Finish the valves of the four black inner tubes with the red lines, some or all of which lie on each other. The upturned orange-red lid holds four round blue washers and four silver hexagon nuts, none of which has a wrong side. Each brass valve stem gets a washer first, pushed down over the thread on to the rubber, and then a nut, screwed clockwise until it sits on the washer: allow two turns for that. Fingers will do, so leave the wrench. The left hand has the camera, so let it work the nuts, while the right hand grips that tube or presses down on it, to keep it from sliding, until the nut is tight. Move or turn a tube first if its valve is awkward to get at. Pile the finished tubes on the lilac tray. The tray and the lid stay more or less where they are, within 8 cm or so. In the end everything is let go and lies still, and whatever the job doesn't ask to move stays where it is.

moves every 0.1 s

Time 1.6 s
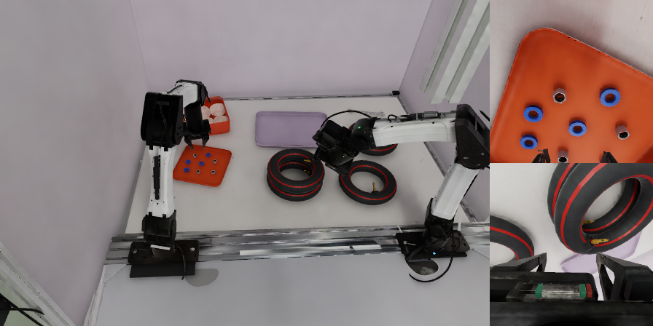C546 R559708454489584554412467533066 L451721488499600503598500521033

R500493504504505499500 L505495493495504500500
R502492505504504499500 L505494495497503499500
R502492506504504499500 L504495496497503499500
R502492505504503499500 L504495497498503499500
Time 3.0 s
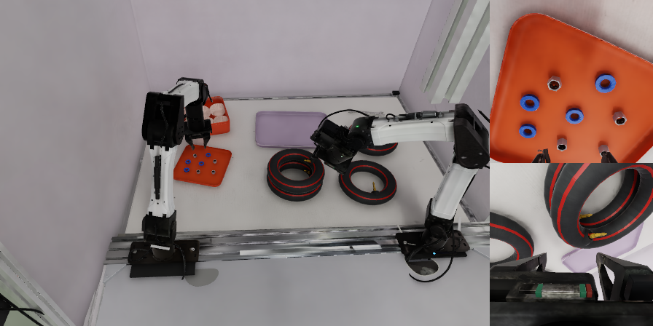C546 R559706455492582557413467536066 L452719486500600499599500517033

R494519490 L502526492500504500500
R494519490 L501527491500504500500
R495522492 L502529490500504500500
R498521495 L502524495503504500500
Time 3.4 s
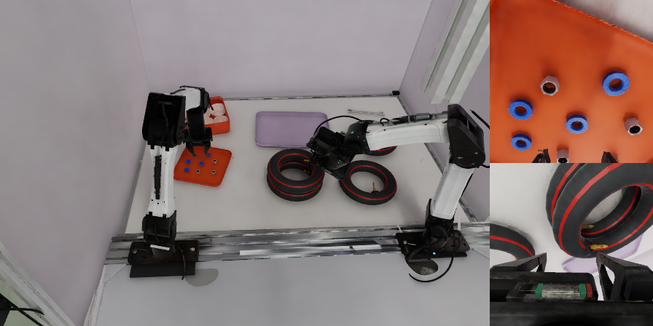C546 R557710453493582556413467536066 L453727483500600496599501513033

R498521497501502501500 L502524495503504500500
R498517496 L501518495503503500500
R498517498 L501514499503502500500
R498516499 L500512501503501500500
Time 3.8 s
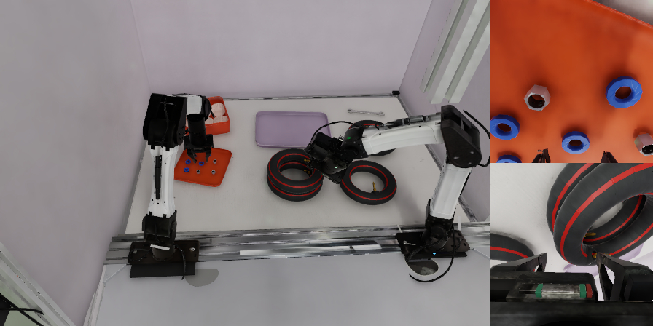C546 R556714452493582557413467537066 L453732481500600497599501511033

R499517500 L499512500
R500515499 L499511498
R500514499 L499510496
R500513499 L499508496
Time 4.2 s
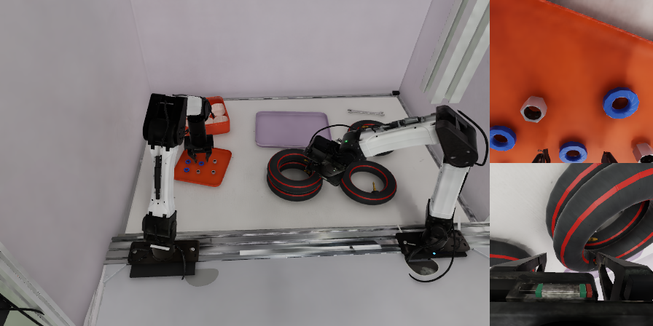C546 R555717453493582557414466537066 L453733483500600500599500510033

R501515499 L498508495
R501516499 L498508494
R502514498 L498508494
R501510498 L498506495
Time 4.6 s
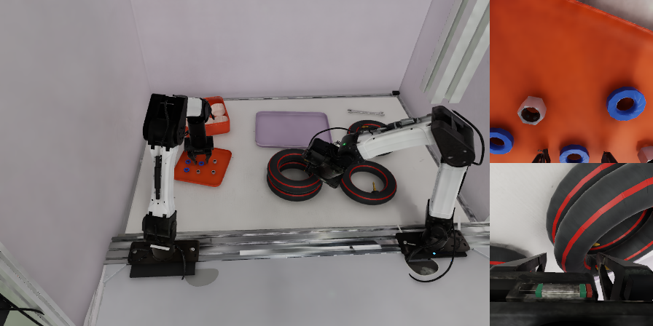C546 R555719453493582557414467537066 L453735482500600499599500510033

R502508498 L499503498
R502507498
R503507498
R503507498
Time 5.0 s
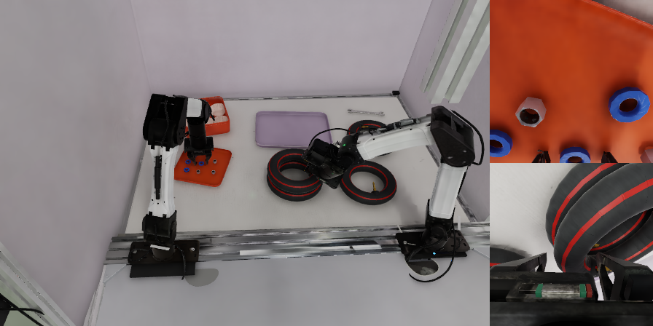C546 R555720453493582557414466537066 L453735481500600499599500510033

R503506498
R501503499
hold
hold
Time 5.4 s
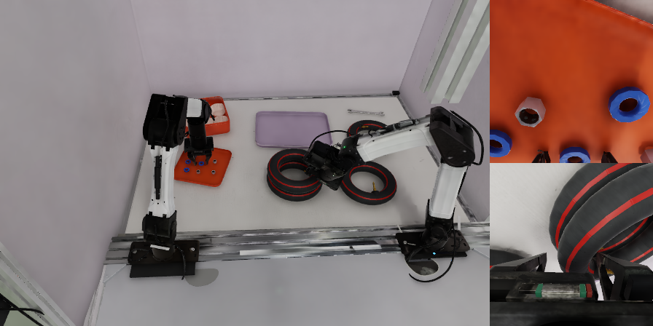C546 R556721452493582557414466537066 L453735481500600499599500510033

hold
hold
hold
R501500500500500500468 L500500499500500500482
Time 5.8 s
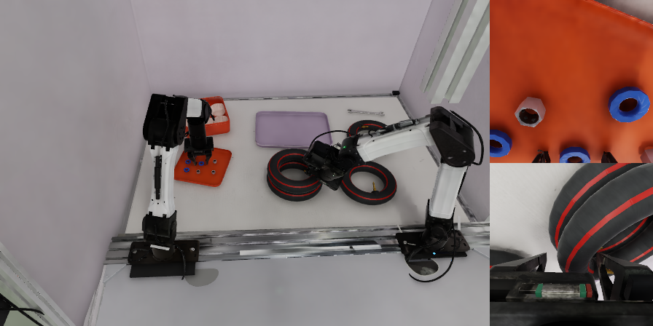C546 R556721452493582557414466537061 L453735481500600499599500510030

R501500500500500499468 L500500499500500500482
R500500500500500500479 L500500499500500500488
R501501499499500499492
R501501499499500499492
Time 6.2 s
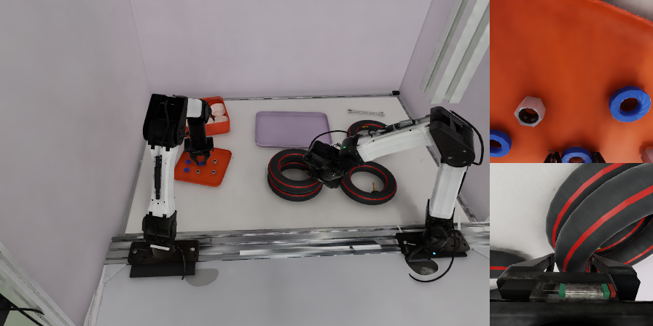C546 R555721452492581558414466537043 L453736481500600499599500510019

R501501499499500499492
R501502499 L500494500500500500506
R501504499 L500488500
R501504499 L511471497502500496500
R501503499 L522453495504499492500
R501503499 L540435490508499485500
R501504499 L554420491512497478500
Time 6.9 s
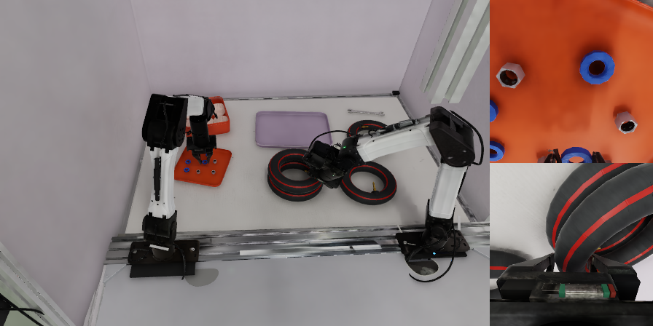C546 R555721452492581558414466537043 L459728478505600500600495508019

R501503499 L565419489515496473500
R501503499 L571426485513495471500
R501503499 L577447480511495470500
R501503499 L583464478510495470500
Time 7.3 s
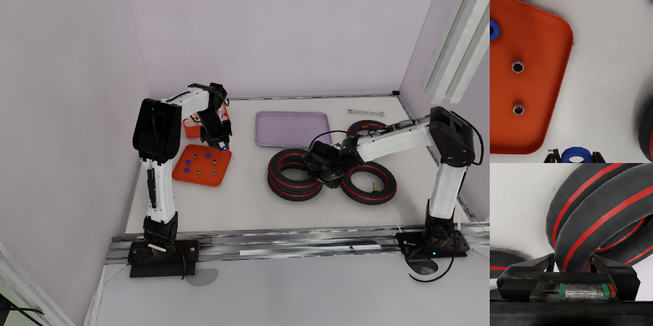C546 R555721452492581558414465537043 L479709472528595513596471506019

R501503499 L587478479511494469500
R501503499 L591480484512493468500
R501503499 L593478490515493467500
R501503499 L595473495516492466500
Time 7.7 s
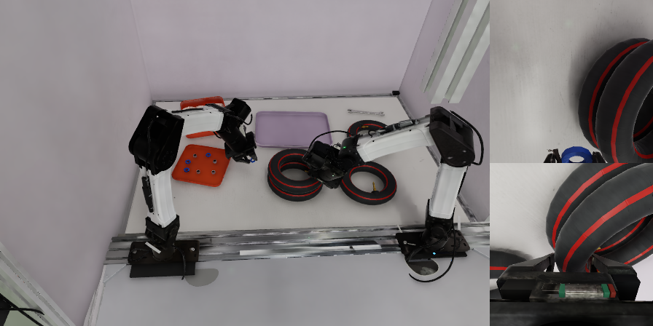C546 R555721452492581558414465537043 L504711460547587518588452504019

R501503499 L595470498517492465500
R501503499 L594467499517491464500
R501503499 L580471509515491469500
R501503499 L568479517512491474500
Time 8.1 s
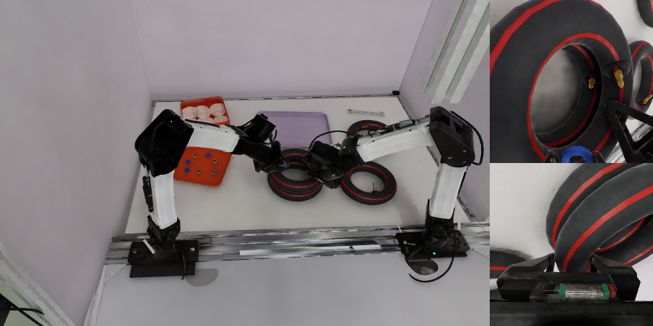C546 R555721452492581558414465537043 L529710453566570526573432498019

R501503499 L548488525508492482500
R501503499 L534491527506493487500
R501503499 L525484525506494489500
R501503499 L523475523507496489500
